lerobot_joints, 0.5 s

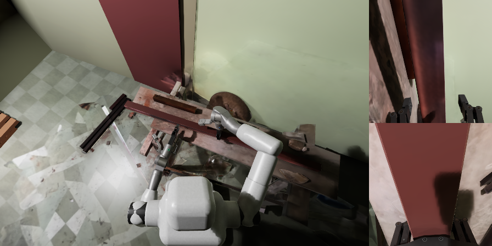R joints 109 23 -132 -77 48 57 60, 458 -209 48, -9 -19 -98, 95 -32 -2, 46. L joints 11 9 12 -105 -94 8 2, 503 83 75, 93 -38 0, -2 -5 100, 68. Camera 64 20 1174, 40 1 -92, 0 -100 -1
{"right_j1.pos": 108.6, "right_j2.pos": 23.3, "right_j3.pos": -132.1, "right_j4.pos": -77.0, "right_j5.pos": 47.7, "right_j6.pos": 56.6, "right_j7.pos": 59.7, "right_grip.pos": 63, "left_j1.pos": 10.5, "left_j2.pos": 8.8, "left_j3.pos": 12.3, "left_j4.pos": -105.2, "left_j5.pos": -94.0, "left_j6.pos": 8.0, "left_j7.pos": 2.3, "left_grip.pos": 94}

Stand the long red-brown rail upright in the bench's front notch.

{"right_j1.pos": 108.9, "right_j2.pos": 23.4, "right_j3.pos": -131.6, "right_j4.pos": -76.7, "right_j5.pos": 47.3, "right_j6.pos": 56.8, "right_j7.pos": 59.5, "right_grip.pos": 0, "left_j1.pos": 10.5, "left_j2.pos": 9.1, "left_j3.pos": 12.5, "left_j4.pos": -105.2, "left_j5.pos": -94.2, "left_j6.pos": 7.7, "left_j7.pos": 2.3, "left_grip.pos": 94}
